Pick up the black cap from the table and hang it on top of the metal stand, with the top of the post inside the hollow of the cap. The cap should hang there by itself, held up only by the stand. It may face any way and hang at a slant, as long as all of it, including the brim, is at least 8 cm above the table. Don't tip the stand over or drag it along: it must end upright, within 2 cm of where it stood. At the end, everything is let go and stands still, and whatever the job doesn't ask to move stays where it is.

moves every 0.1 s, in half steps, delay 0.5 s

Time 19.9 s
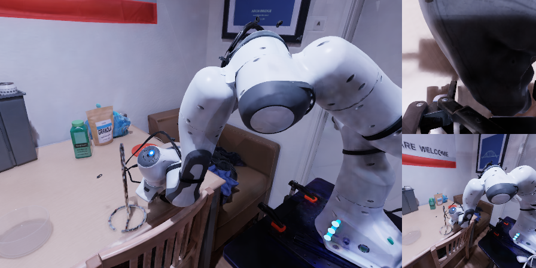C525 R474661434507585552598484513088e530521355

R497502500500500500460
R493502502500500500460
R493502502500500500460
R493502502500500500460
R493502502500500500460
R493502502
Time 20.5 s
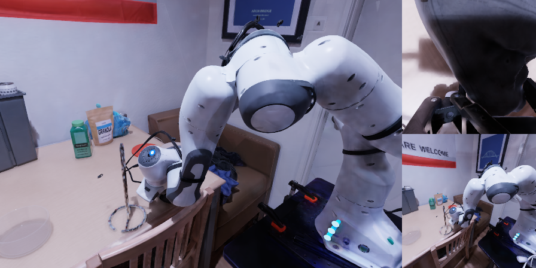C525 R474661434508585552598483512068e530520355

R493502502
R493502502
R493502502
R496484502
R499466501
R507422498
R518382498499500499490
R526344491494500500490
R537324480490498502490
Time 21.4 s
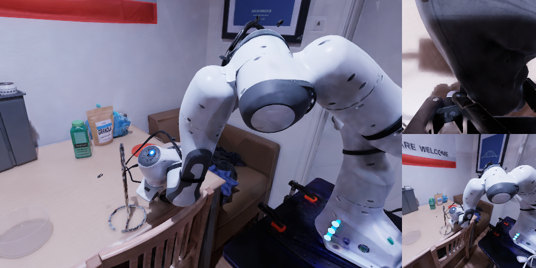C525 R474661434508585552598484512066e530520355

R544368475490498499490
R546370466487496502490
R545370462486496504490
R535354461485494508490
R529340459481492510490
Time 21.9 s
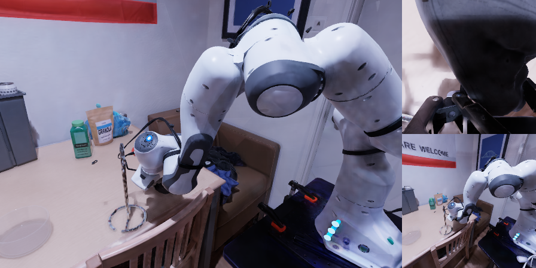C525 R469647436504585553598488512066e534511355

R521334452478492513490
R520334448477490514490
R517340440475490516490
R513346434475490516490
R507354423477490517490
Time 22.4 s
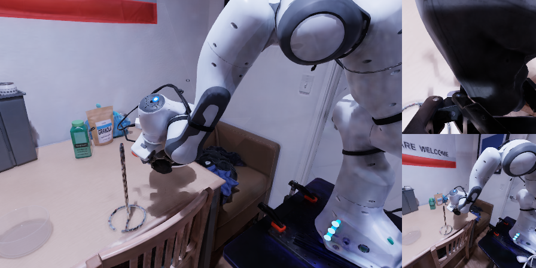C525 R468621433497587548599496514066e547491358

R502362413477488517490
R490376397478488515490
R483388388478488515490
R477420388482488511490
R473448392485492508490
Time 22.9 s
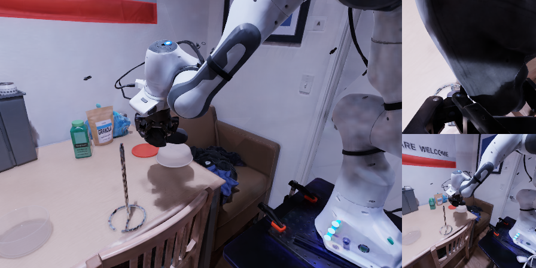C525 R463589428484591538598511516066e568473364

R469470400488494505490
R476490425490496502490
R472506426492498500490
R471518431493500499490
R467526432
